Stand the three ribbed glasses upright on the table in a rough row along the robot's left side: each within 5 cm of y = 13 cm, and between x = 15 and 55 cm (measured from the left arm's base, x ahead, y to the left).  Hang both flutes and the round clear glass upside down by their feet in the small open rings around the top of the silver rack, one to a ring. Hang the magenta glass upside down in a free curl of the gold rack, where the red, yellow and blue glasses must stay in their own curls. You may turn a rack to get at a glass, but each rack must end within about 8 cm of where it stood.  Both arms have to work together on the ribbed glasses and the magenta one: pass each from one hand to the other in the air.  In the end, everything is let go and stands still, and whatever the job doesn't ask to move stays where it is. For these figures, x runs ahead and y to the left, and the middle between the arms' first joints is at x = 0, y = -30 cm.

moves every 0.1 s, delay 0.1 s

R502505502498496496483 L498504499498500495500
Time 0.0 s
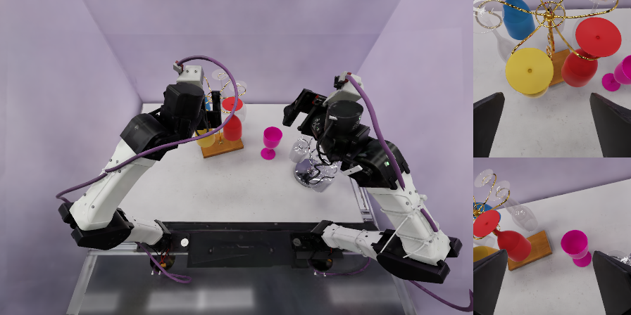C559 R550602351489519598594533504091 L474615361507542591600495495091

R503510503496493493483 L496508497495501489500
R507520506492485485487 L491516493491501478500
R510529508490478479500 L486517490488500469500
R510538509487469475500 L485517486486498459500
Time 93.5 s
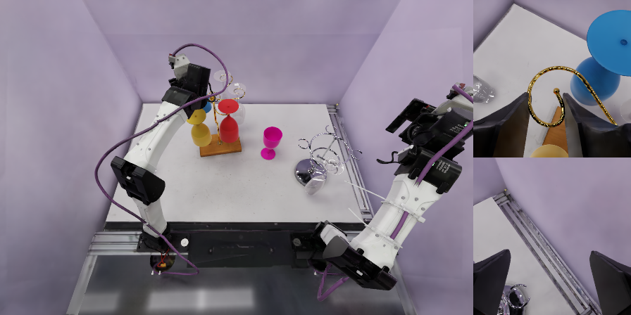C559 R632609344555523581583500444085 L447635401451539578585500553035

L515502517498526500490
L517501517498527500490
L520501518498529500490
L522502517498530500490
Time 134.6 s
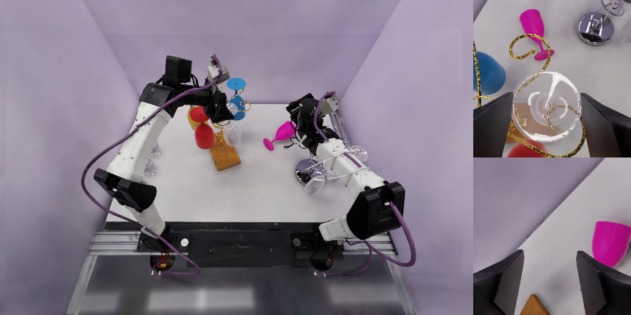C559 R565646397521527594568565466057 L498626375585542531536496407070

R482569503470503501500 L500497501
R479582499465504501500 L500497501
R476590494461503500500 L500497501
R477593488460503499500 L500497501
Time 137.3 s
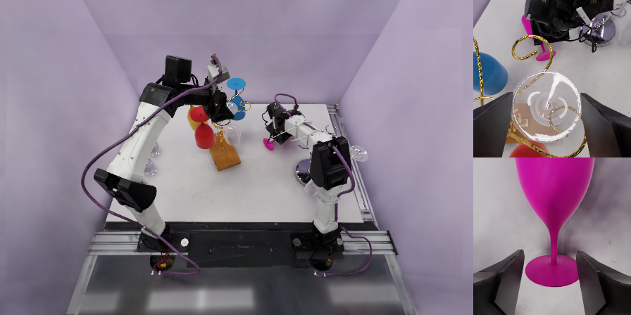C559 R553695399526581552565526428057 L498625376585542532536497407070

R503527506
R502523506
R503521506
R503517504
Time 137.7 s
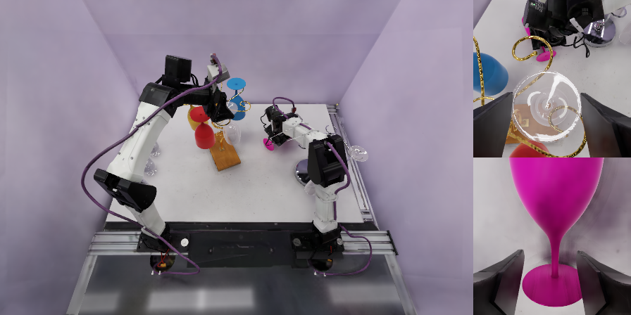C559 R552701400526581552565526428057 L498625376585541532536497407070

R504514501
R505511499
R505509499
R505509498
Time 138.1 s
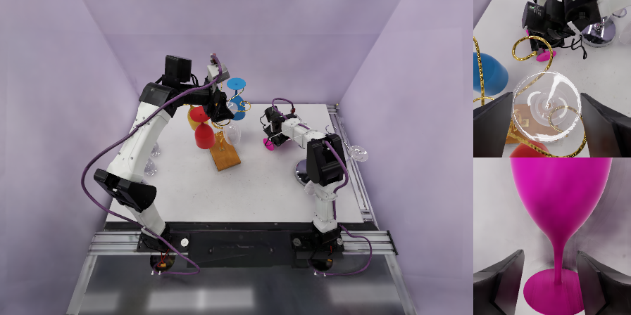C559 R552703401526581553564526428057 L498625376585541532536497407070

R505509498
R505508498
R505505500
R503502501
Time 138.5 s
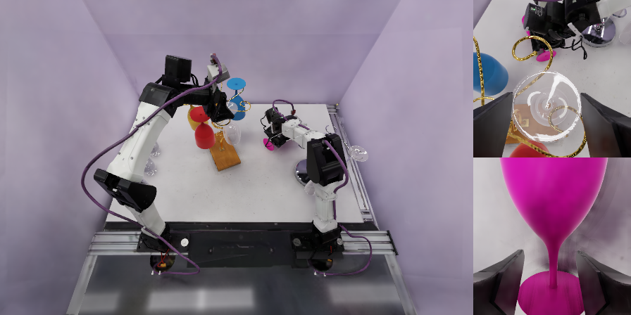C559 R553705401526581552564526428057 L498625376585541532536497407070

hold
hold
hold
hold
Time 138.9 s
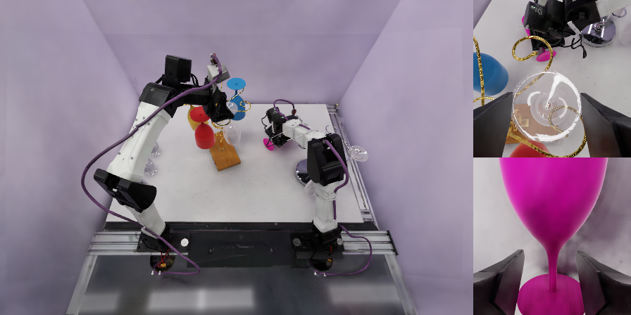C559 R553705401525581552565526428057 L498625376585541532536497407070

hold
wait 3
R499499499500500501460
R499500499500500501460
R499499499500500501460
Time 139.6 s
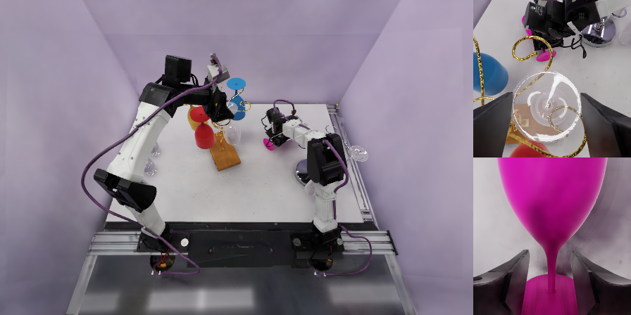C559 R553705401525582552565526428032 L498625376585541532536497407070

R499498501501500501482
R499497501501500500487
R500497501501500500489
R500497501501500500489
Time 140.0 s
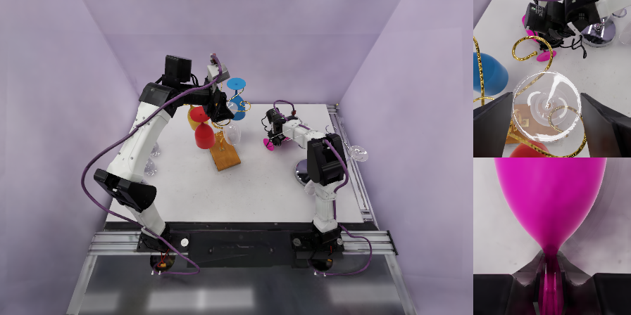C559 R553705401525582552565526428012 L498625376585541532536497407070

R500498501501500500489
R500498501
R500498501
R500498501
R500498500
R501488501
R502478502
R501466502
R501454502
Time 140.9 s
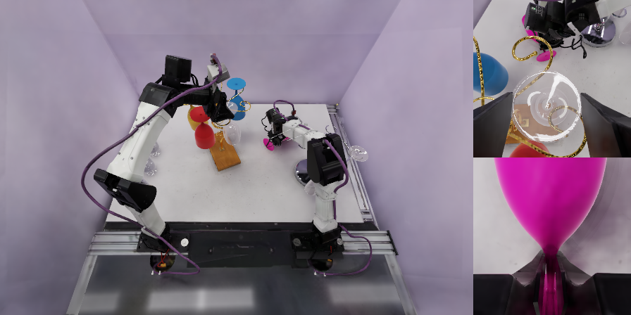C559 R553705401525582551565525428012 L498625376585541532536497407070

R501449503
R502451501
R502461498
R503469497
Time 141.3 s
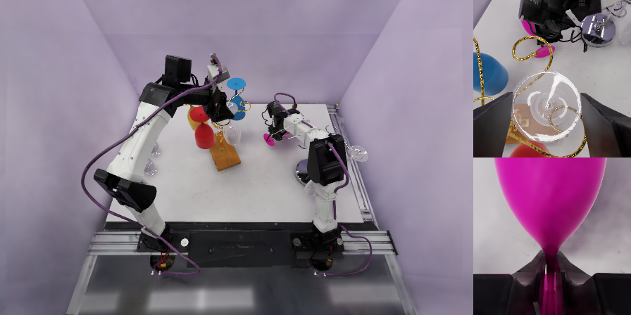C559 R553696402525582551565525428012 L498625376585541532536497407070

R503476497
R502478499
R501478501503500500490
R501477502504500500490
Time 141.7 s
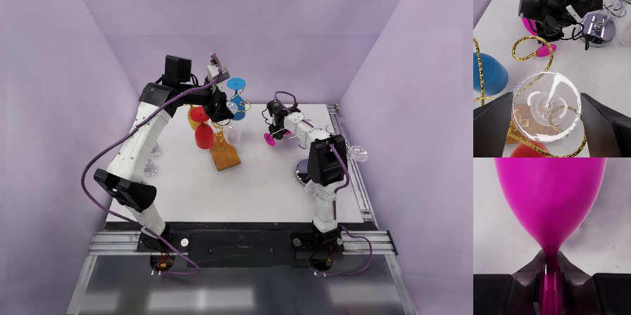C559 R553695401526583550565523428012 L498625376585541532536497407070

R501478502504500501490
R501483502504500500490
R501491502
hold
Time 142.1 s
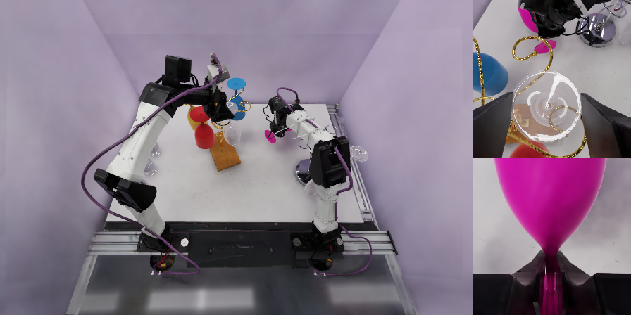C559 R553689401525581553565527429012 L498625376585541532536497407070

R501506500
R501507500
R501506500
R501506500
R501506500
R501506500
R501506500
R501506500
R501506500
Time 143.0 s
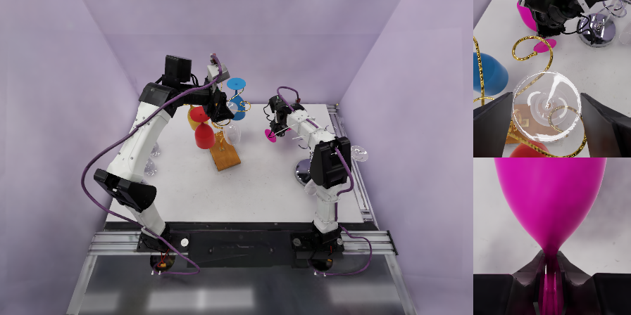C559 R553688402525580554565527429012 L498625376585541532536497407070

R500506500
R500506500
R500505500
R500503500
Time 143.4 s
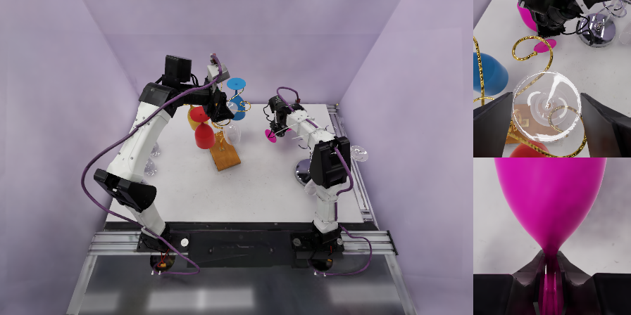C559 R553689402526581553565526429012 L498625376585541532536497407070

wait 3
R504491499502501503490 L506496499502500501490
R508483497504502505490 L512493499503499502490
R516464494509504511490 L517493494502499503490
R523443492515506516490 L518499492500499504490
